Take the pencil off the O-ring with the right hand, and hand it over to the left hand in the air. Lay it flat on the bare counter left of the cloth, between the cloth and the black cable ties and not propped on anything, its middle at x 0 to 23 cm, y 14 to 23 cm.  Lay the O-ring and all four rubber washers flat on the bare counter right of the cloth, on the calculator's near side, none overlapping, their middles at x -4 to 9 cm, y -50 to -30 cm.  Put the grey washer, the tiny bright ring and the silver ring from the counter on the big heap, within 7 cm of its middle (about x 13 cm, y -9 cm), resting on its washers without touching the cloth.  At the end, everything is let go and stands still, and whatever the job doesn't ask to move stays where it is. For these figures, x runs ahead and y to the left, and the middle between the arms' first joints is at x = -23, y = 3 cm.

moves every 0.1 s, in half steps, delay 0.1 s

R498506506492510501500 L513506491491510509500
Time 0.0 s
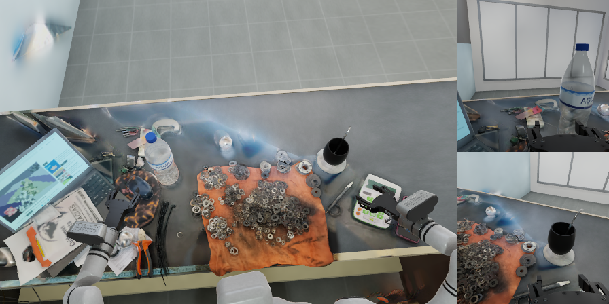C561 R604747346460558571587498550062e623736252 L417744350514524596599497486062e424761239

R497512512482522503500 L525514482483520519500
R495512516480522501500 L529514480480524523500
R495510516482522499500 L527514480480524523500
R495510516480522499500 L528514478478524523500
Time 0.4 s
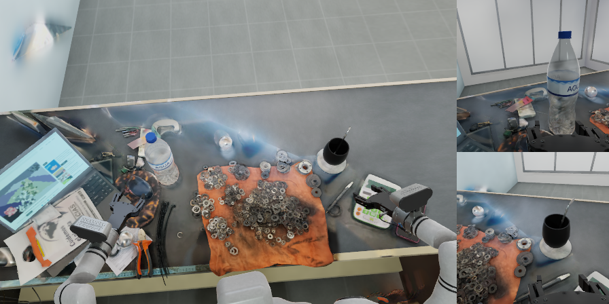C561 R603750348471567568594507533062e625732255 L423747346524539589595508471062e415755240

R495510516480522499500 L528514478478524523500
R497510516480522499500 L527514480480524525500
R497512516480522499500 L525514480480524525500
R497512516482522501500 L526514478480524523500
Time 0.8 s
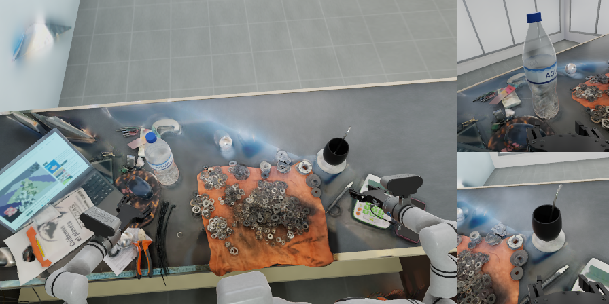C561 R602753351481577561598513515062e627725263 L429751341531556577587517453062e405745245

R497510514482522501500 L525514480480524523500
R497512514480522501500 L525514480480524523500
R495510516480522501500 L525514480480524523500
R495510514480524501460 L525516480480524523462
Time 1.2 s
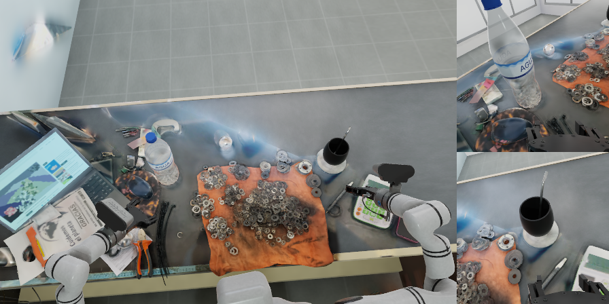C561 R601757353489585551599516495062e627718273 L435755336533572561574521436062e399735252

R495510514482524501460 L525516482480524523462
R497512514482522501471 L523516481480524523474
R497512512480522501490 L523516481480524523492
R495512512480524503500 L523516481480524523500
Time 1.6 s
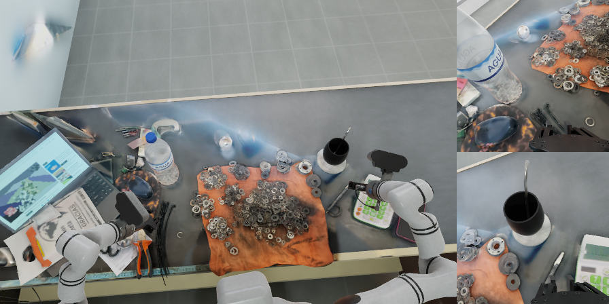C561 R600761355496592538596514475021e623712284 L440760332529585544558520421024e398726263

R493512512482524503500 L523516483482524523500
R493516510480524503500 L523518483482526523500
R493516508480522503500 L523520483481526521500
R493516508480524503500 L521520485481524521500e519452547
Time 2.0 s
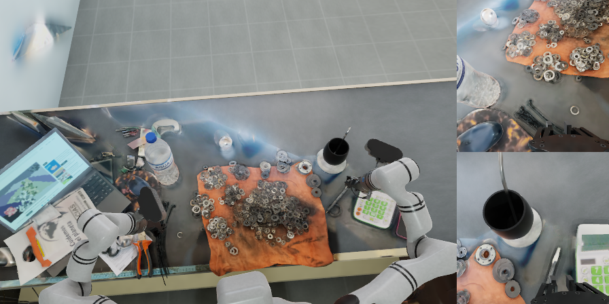C561 R600764357500597524589511456021e617709294 L444765327521594526540516410024e401718273

R494518506480524505500 L523520485483524521500e523452546
R492510505488514503500 L512506497491514513500
R494508504490512501500 L512508497491512509500
R496512502488514501500e476484523 L511516489487514513500
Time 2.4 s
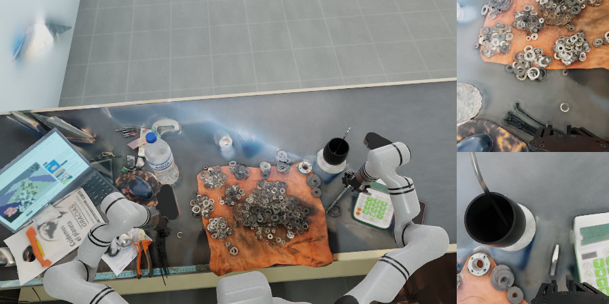C561 R599767357501599514583507444021e611707301 L447768325512598514528510404024e405711281

R496512502488516501500e477482521 L515516489487516513500e522474528
R496502504494508502500 L512508497494510506500e507472512
R498502504496506502500 L506502500498506506500
R498508502494508502500 L504506496495508508500
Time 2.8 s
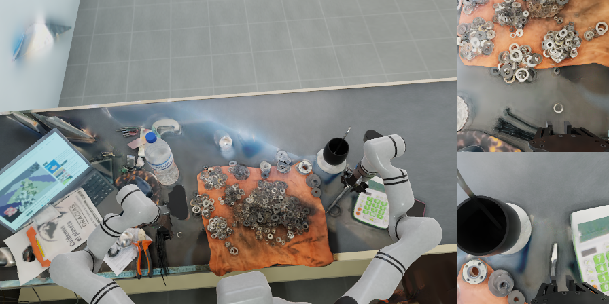C561 R599769358501600507578504438021e607705304 L449771323506600507520505402024e409708286

R498508502492510501500 L508508495493510508500
R496506502492508501500 L508510495493508508500
R496506500492508501500 L508510495493508508500e517480515
R498506500494506502500 L508508495494508506500e511478511
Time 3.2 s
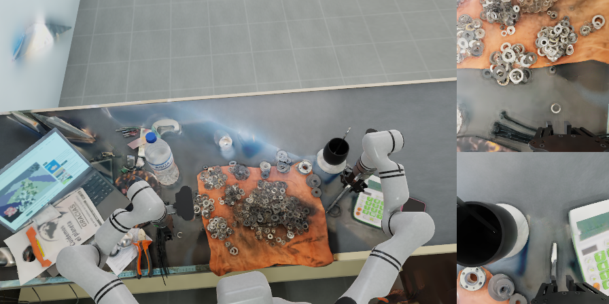C561 R598770358500600501574501432021e604704307 L450773321501600501513501401024e411707289

L506498500
L502498502
hold
hold
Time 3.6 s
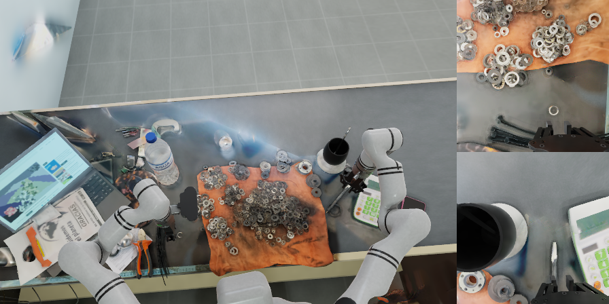C561 R598771358499600500573501432021e602704308 L451773322500600500512500401024e413705290

R502518504 L510512501
R504532506 L520522501
R504526502 L520518499
R502522500 L514518501
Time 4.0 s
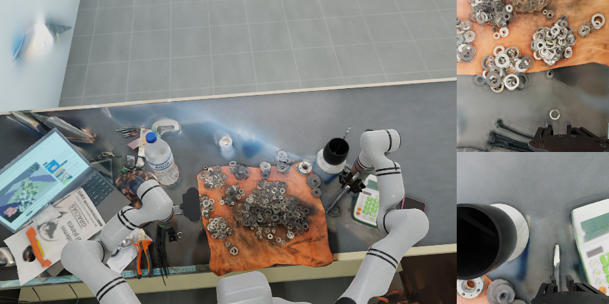C561 R599775359500600500573501432021e602706308 L453776322500600500512500401024e414706291

R502522502 L508520501
R502522500 L508520499
R502516500 L506516498
R502512500 L506512498
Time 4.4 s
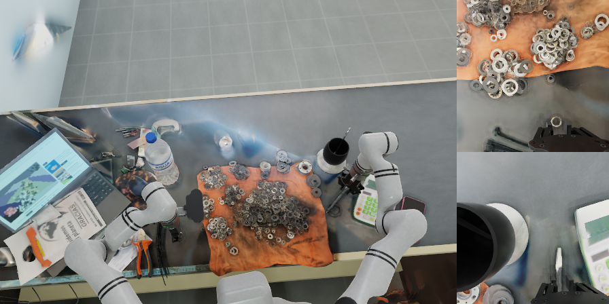C561 R599778359499600500573501432021e602708308 L455779322500600500512500401024e414708291

R502512500 L504512498
R500514498 L502514500
R502514498 L500514498
R502510498 L500510498
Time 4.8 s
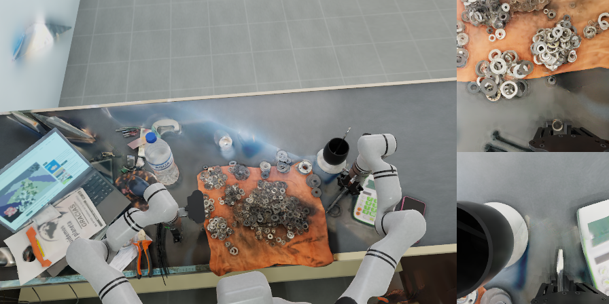C561 R599781359499600500573501432021e602709308 L455782322500600500512500401024e415709291

R500508498 L500508498
R500504500 L500506500
L500504498
hold
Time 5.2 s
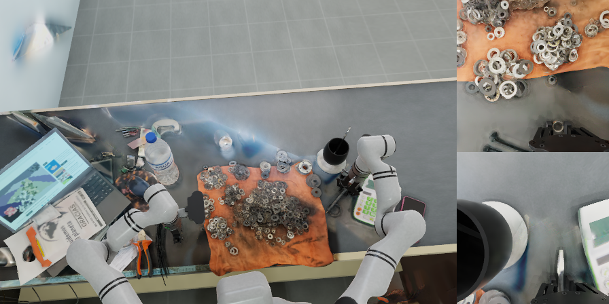C561 R599782359500600500573500432021e602709308 L455782322500600500512500401024e414710291

hold
hold
R500504500500500500479 L502504498500500500488
R500508500500500500479 L502506498500500500488
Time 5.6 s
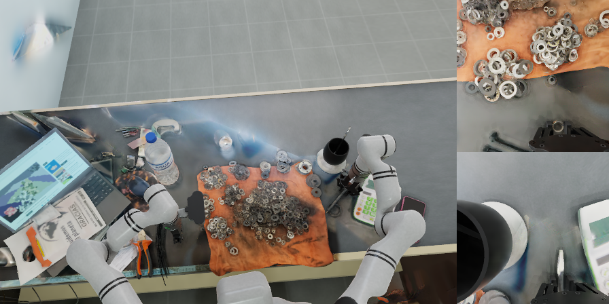C561 R599782359499600500573501432009e602709308 L455782322500600501512501401020e414710291

R502506498500500500491 L500504500498500500492
R502504498498502500494 L500504500498500500494
R502498498498502500494 L500496500500500500494
R502490498500500498494 L500490500500500500494
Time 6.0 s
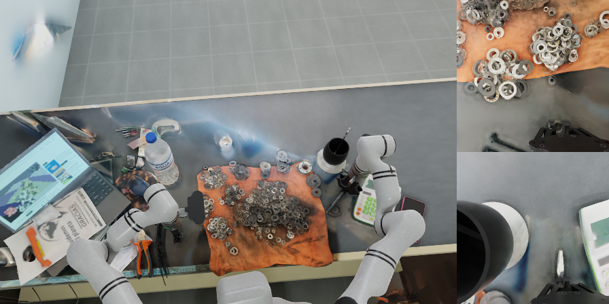C561 R599782360499600500573501431006e602708308 L455783322500600500511500401018e415709291

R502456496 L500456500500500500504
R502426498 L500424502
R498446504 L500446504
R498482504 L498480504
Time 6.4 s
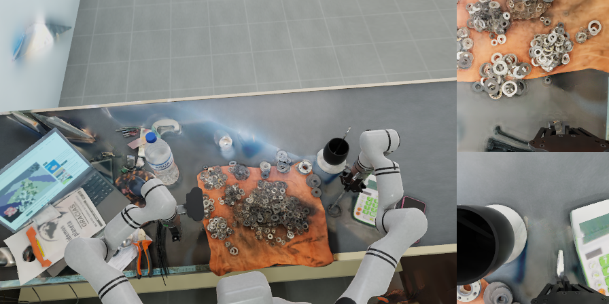C561 R599772360501600501573500432006e601705309 L455773322500600500511500401013e415706292

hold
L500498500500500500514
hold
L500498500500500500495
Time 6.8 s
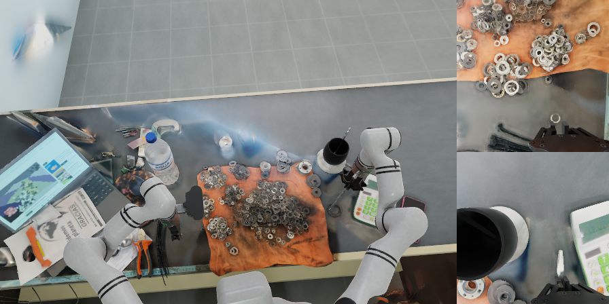C561 R599772359501600501573500432006e601704309 L455773322500600500512500401024e415704292

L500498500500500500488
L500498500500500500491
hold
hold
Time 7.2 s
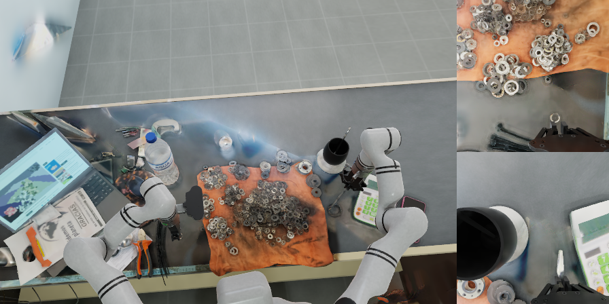C561 R599772359500600500573500432006e601704309 L455773322500600500511500401012e415704292

hold
L500516498500500500512
L500530494500500500512
L501526492500500500508
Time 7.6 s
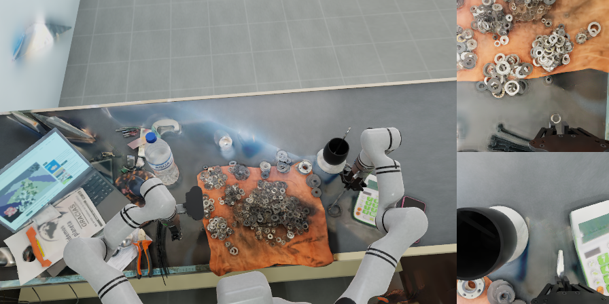C561 R599772359500600500573500432006e601704309 L455775322500600500512500401022e415705292

L502522494
L502522498
L500522496
L500520496
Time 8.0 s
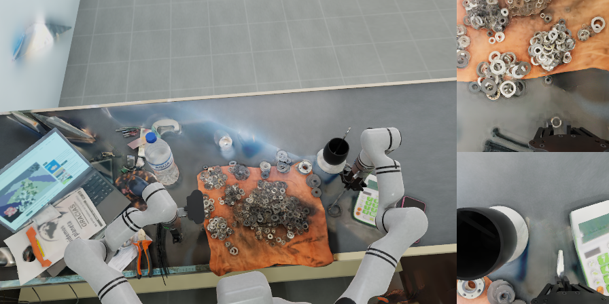C561 R599772359500600500573500432006e601704309 L455779321500600500511500401023e414708291

L500514498
L500512498
L500514498
L500516498
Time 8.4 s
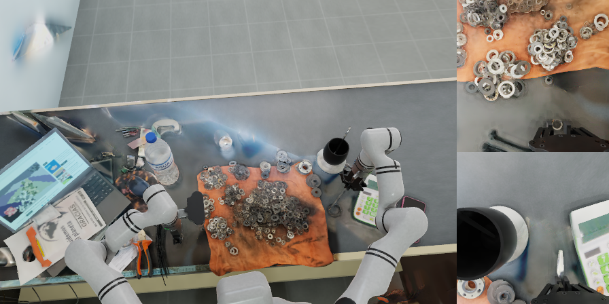C561 R599772359500600500573500432006e601704309 L455781321500600500512500401023e414709291

L502512498
L502510498
L500506498
L500504498
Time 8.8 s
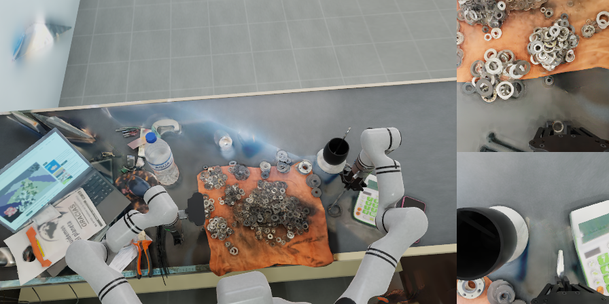C561 R599772359500600500573500432006e601704309 L455782321500600500512500401023e414710291

L500504498
L500504498
L500504498
L500504498
L500504498
hold
hold
L500504498
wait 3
L500504498500500500488
L500504498500500500488
L500504500498500500493
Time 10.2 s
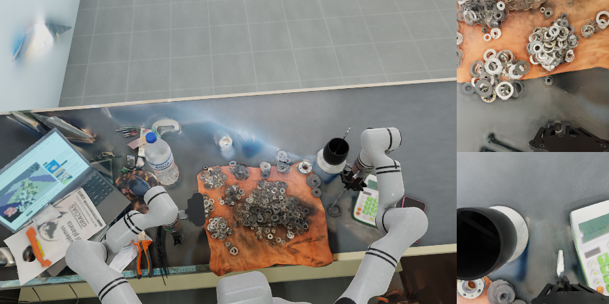C561 R599772359500600500573500432006e601704309 L455783321500600501511501401017e414710291

L500502500498500500495
L500496500500500500495
L500488500500500502495
L500454500500500500505
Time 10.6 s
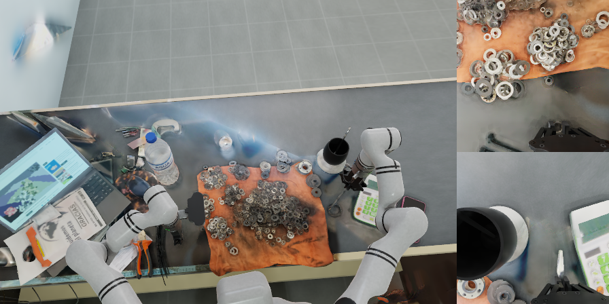C561 R599772359500600500573500432006e601704309 L455782321500600499512499401017e414709291

L500424502
L498446504
L498480504
L498496500
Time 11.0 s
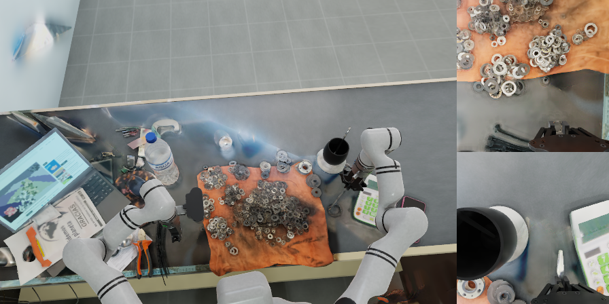C561 R599772359500600500573500432006e601704309 L455773321500600500512500401017e416705292

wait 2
R490494499500498500494 L526494508502516502500
R480488499500494500494 L551492513504532502500
R474488500500490500494 L567494516504538500500
R474490498500490500494 L567496516504538500500
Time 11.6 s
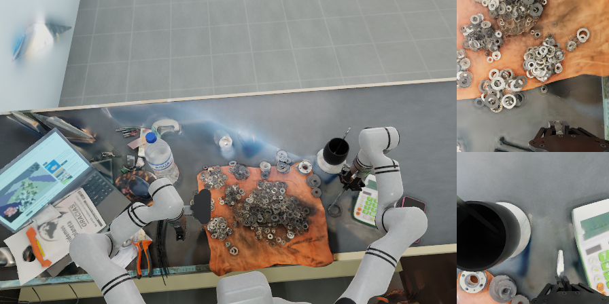C561 R596771359500600500575500434006e600703309 L463772323499600501494501400017e421703296

R474492498500490500494 L569496515504538500500
R472494498500492500494 L569496515504538500500e551484523
R472496500500492500494 L567498514502538500500e551484521
R472496500500490502494 L567498516504538500500
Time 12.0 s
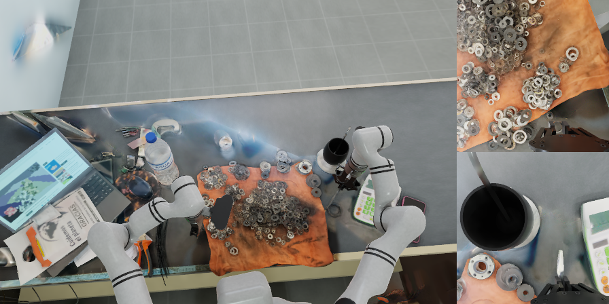C561 R591769358500600500579500439006e599703310 L476771326500600504466503406017e431702301

R472496498500490500494 L567500514504538500500
R472498498500490500494 L567500514504538500500
R470498500500490500494 L567500514504538500500
R472498500500492500494e496490502 L567500512502538500500
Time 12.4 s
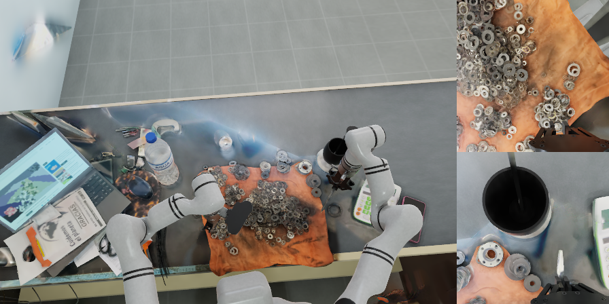C561 R586769358500600500583500444006e598703311 L489771329501600507441506419017e442700304

R472498498500492500494e498490500 L567500512502538500500
R474496500502492500494 L567500514504536500500
R474498500502490500494 L567502514504536502500
R472500500500490500494 L567502512504538502500
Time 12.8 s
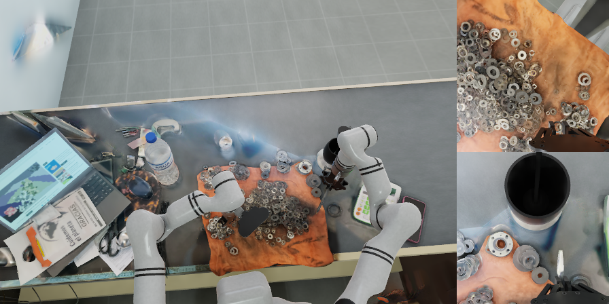C561 R581768358500600500586500449006e597702311 L502771332502600508421507439017e454699305

R472500498500490500494 L567500512504538500500
R472500498500490500494 L567500512502536500500
R472502498500492500494 L565504514502534500500
R472502498500492500494 L565508512504536500500
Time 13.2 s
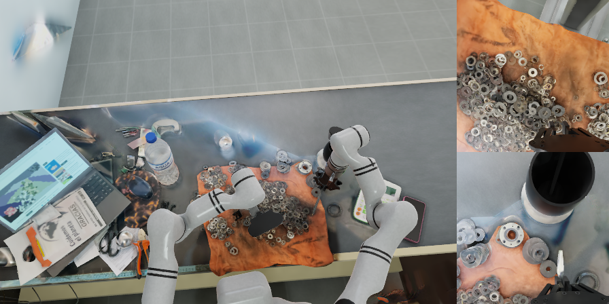C561 R575768357499600500589501455006e595702312 L515771335504599509407508463017e465698304

R472500498500490500494e490490503 L551526509504536502500
R472500498500490498494e490488503 L540542507504536502500
R472498502502492500494 L520534501502520502500
R474498500500492500494 L508516499
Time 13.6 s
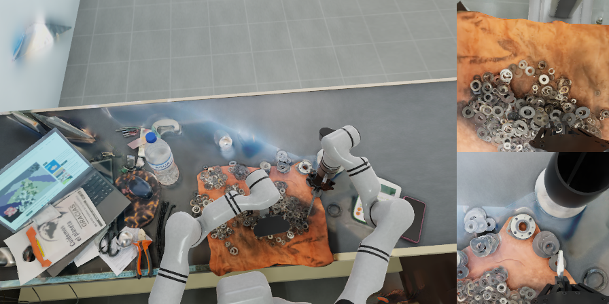C561 R570768357500600500592500460006e593702313 L523777337505599511401507485017e473700303

R474500500500492500494 L502506500500500500514
R472500500500490500494 L500502500500502500506
R472502498500490500494
R472502498500490500494 L500498500
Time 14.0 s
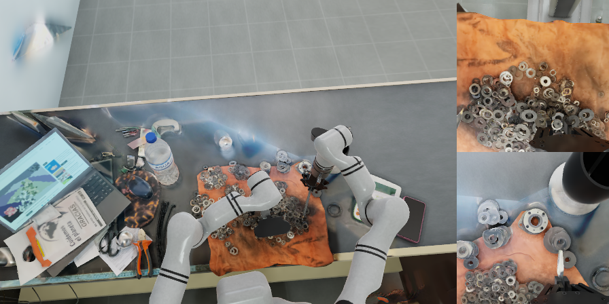C561 R565768357499600500594500466006e590702314 L523777337505599511401507485024e473700303

R456500495500494498494 L500480500506512500500
R440500492 L500464502512526503500
R430500491 L498456504514532503500
R435502490e465490510 L500456504516530503500
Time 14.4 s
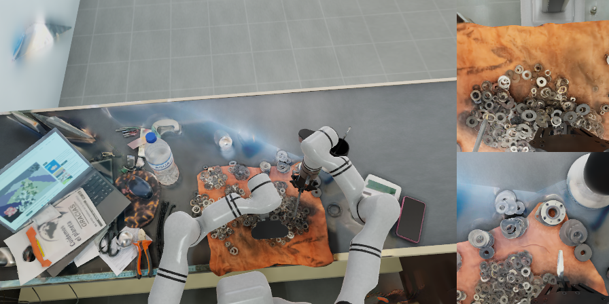C561 R555768355500600500595500468006e584701316 L523772337506599516400506501023e471698303

R435500490e463488508 L500454502516530503500
R432498494 L500454500516532503500
R436500494 L501468490514528503500
R446502492 L501484482512524503500e486502503
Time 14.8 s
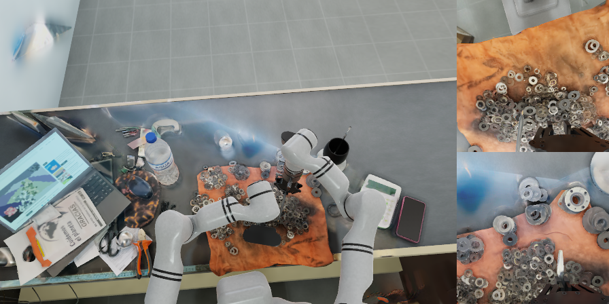C561 R542768354500600500595500468006e577700318 L524764336508597525403502523023e468694303

R458500495 L501492480508520503500e490508503
R476500498 L499496488504510502500
R482500499
R480502499
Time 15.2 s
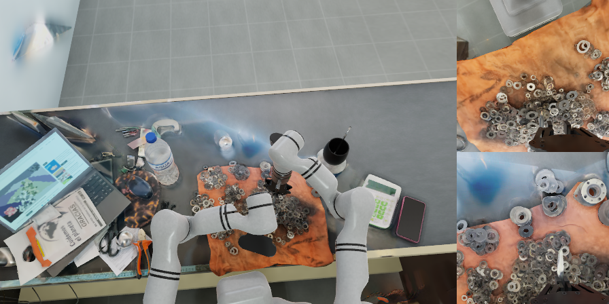C561 R536768353500600500595500468006e571700318 L524763333509596527405500532023e466695304

R478502499
R482500499
R486500499
R486500499
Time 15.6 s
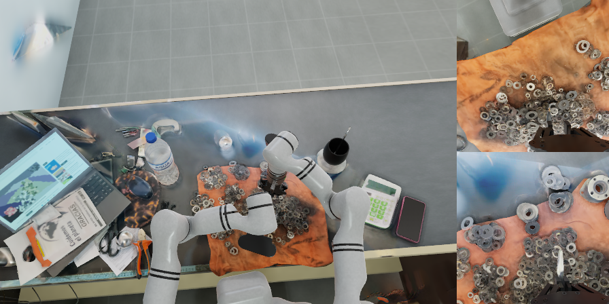C561 R532768352500600500595500469006e569700318 L524763333509596528405500531023e466695304

R486502499
R486502499
R492500499
hold
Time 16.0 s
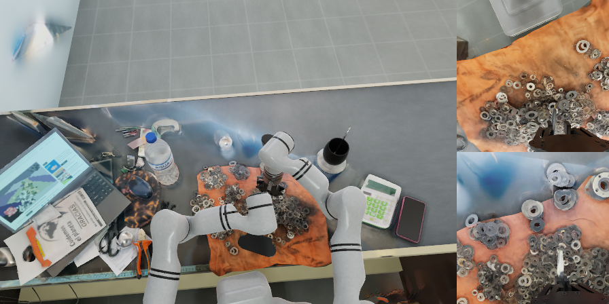C561 R530768352500600500595500469006e567700318 L524763333509596528405500531023e466695304

hold
hold
L502510504500500500493
L502516506500500500493
L502520504
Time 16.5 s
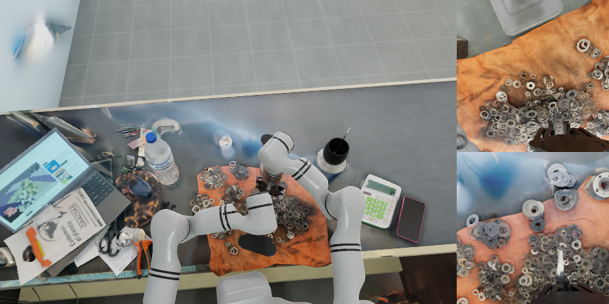C561 R530768352500600500595500469006e567700318 L524764334509596528405500531018e466695304

L502518502
L502516502
L502516502
L502516502
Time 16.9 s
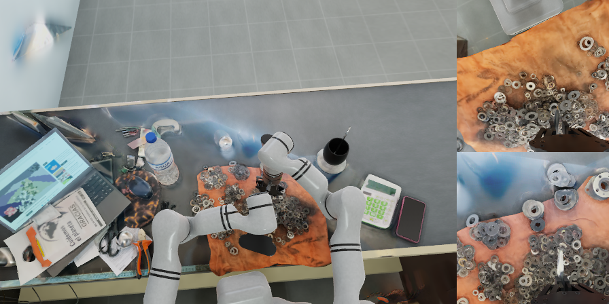C561 R530768352500600500595500469006e567700318 L524767335509596528405500531017e466697304

L500512500500500500483
L500506500500500500483
L500504500500500500493
L498504500500500500494
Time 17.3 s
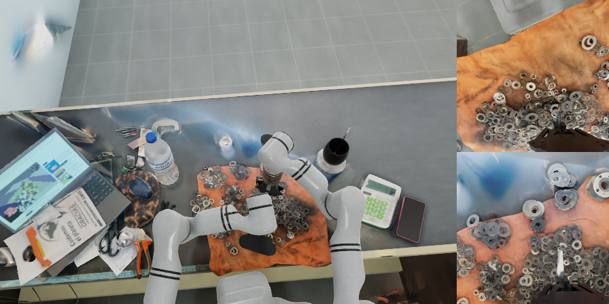C561 R530768352500600500595500469006e567700318 L524768335509595528405500531006e466698304

L498504500500500500494
L498504498498500502494
hold
hold
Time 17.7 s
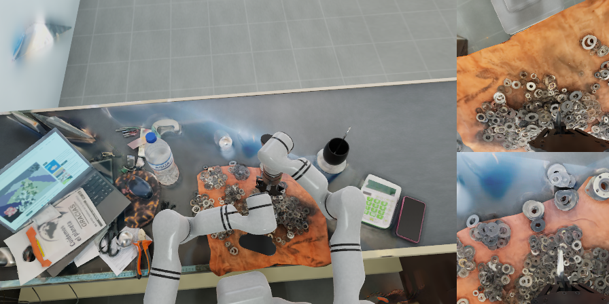C561 R530768352500600500595500469006e567700318 L524768335509596528405500531006e466698304

hold
hold
R500500500500500500514
R500500500500500500514
R500498500500500500511
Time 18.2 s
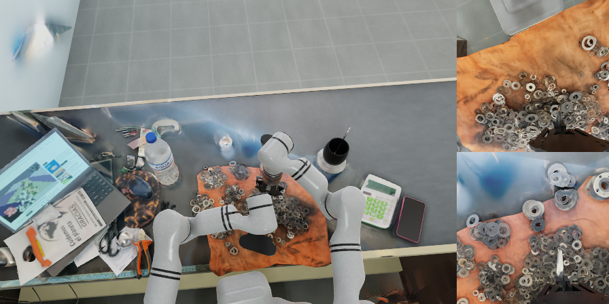C561 R530769352500600500595500469017e567699318 L524769335508596527405499531006e466698304

R500494502 L504496502
R520476505500502502500 L504496502
R540462509500506502500 L504496502
R552476505502518500500 L474498492
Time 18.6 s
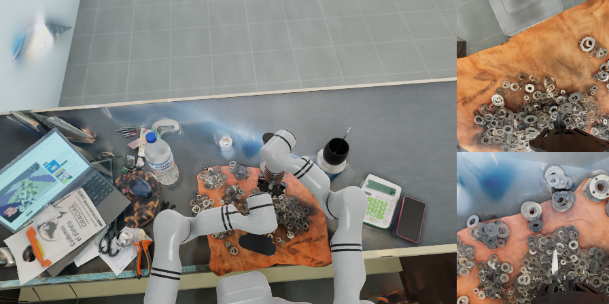C561 R534764353500600500594500467019e570698318 L524769335508596527405500531006e464698305

R550498495500524500500 L445500484
R551508491500522500500 L427502485
R553510491500524500500 L427500485500494500494
R553510489500524500500e555498488 L427500483500488500494
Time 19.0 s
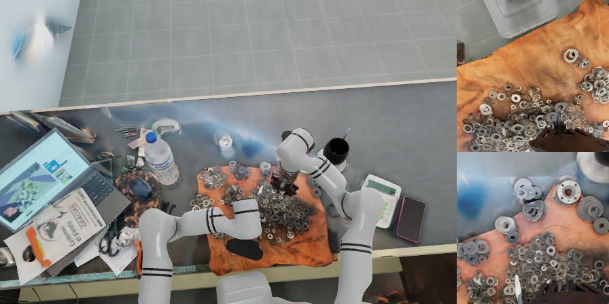C561 R544765351500600500587500451019e579698317 L512769331509596527405500530006e455699305

R551512489500524500500e553494485 L429500483502488500494
R551510491500522500536 L429500485502488500494
R553512491500524500536 L427500485500486500494
R549512491500524500523 L427502483500486500494
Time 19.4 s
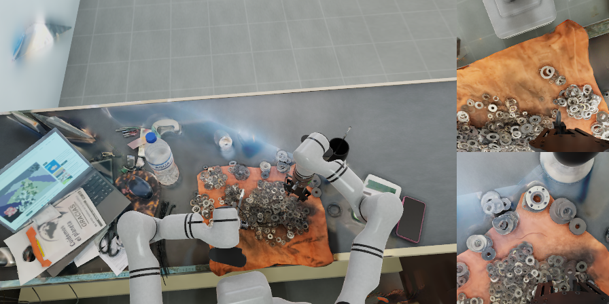C561 R554767349500600500577500436049e589699314 L498769327506596529402500521006e442700304

R549510489500524500506 L427502483500486500494
R551510489500524500500 L425502483500486502494
R551512491500524500500 L427500485500486502494e447514482
R549512491500524500500 L429500483500486500494e445514478
